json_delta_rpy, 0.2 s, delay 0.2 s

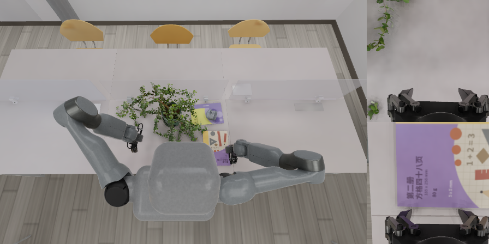R 216 -387 9, 0 -4 -100, 100 2 0, 89. L 285 280 93, 0 0 -100, -98 18 0, 89. Camera 12 -38 1338, 33 0 -94, -1 -100 0

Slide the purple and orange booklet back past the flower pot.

{"right": {"position": {"x": 19.2, "y": -0.2, "z": 0.6}, "rotation": {"roll": -0.1, "pitch": -0.1, "yaw": 0.0}}}
